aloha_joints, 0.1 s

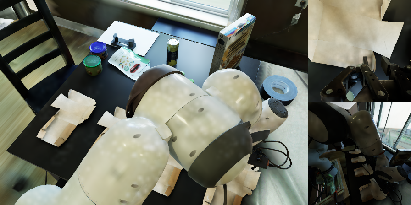R joints -39 43 0 -108 15 141 -52, 467 -347 37, -1 22 -98, -2 97 22, 33. Camera 0 -175 955, 56 14 -81, 24 -97 0
[-0.684, 0.756, -0.002, -1.877, 0.256, 2.463, -0.903, 0.38]

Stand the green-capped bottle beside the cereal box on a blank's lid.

[-0.689, 0.656, -0.011, -1.898, 0.244, 2.381, -0.895, 0.38]
